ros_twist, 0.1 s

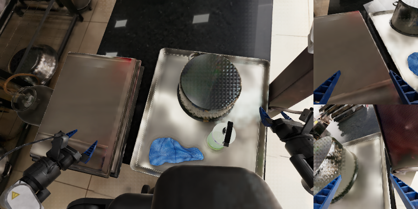R 373 -346 143, 85 17 -50, -5 -91 -41, 101. L 246 404 195, 75 -33 -57, -41 -91 0, 101. Camera 145 5 906, 32 14 -94, 4 -99 -14

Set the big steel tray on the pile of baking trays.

right_twist: {linear: {x: -0.081, y: -0.056, z: -0.110}, angular: {x: -0.18, y: 0.36, z: -0.15}}
right_gripper: {position: 0.101}
left_twist: {linear: {x: 0.000, y: 0.000, z: 0.000}, angular: {x: 0.00, y: 0.00, z: 0.00}}
left_gripper: {position: 0.101}
